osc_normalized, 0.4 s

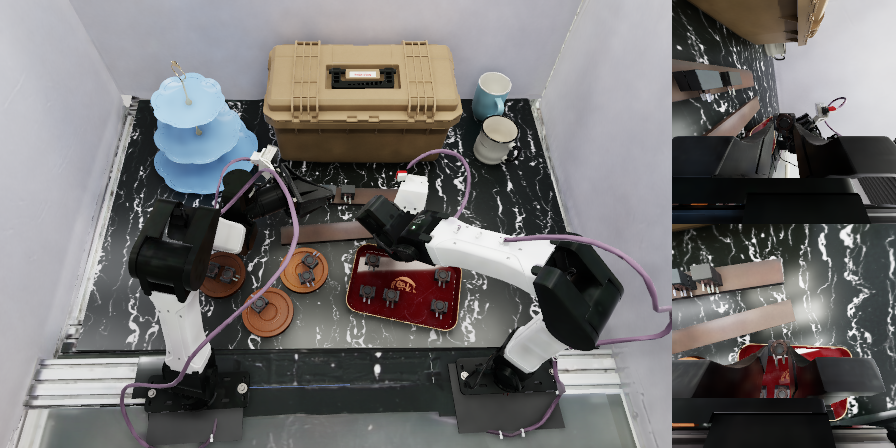R 287 -110 81, 68 -17 -72, -22 -97 2, 31. L 370 46 131, 43 -90 -7, -10 -12 99, 30. Camera -164 50 946, 49 -3 -87, -5 -100 0

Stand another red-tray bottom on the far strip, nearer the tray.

[0.281, 0.075, 0.013, -0.004, -0.004, 0.052, 0.56, 0.033, -0.009, 0.002, -0.133, 0.101, 0.037, 0.57]
